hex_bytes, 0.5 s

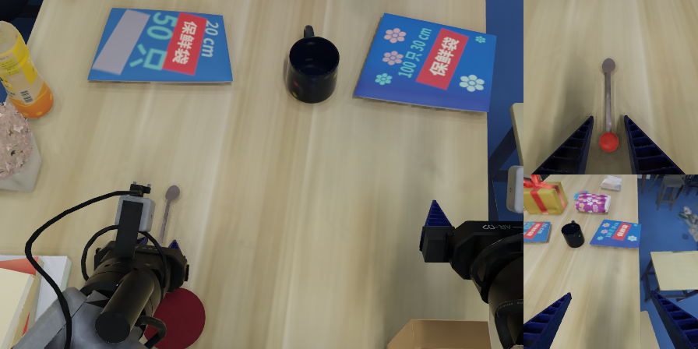R 249 643 276, 0 57 82, 100 1 0, 103. L -151 863 313, 10 71 70, 99 -1 -14, 40. Camera 884, 0 90 44, 100 0 0

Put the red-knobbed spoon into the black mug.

8008008008008008000007BF80283A8008008009DF
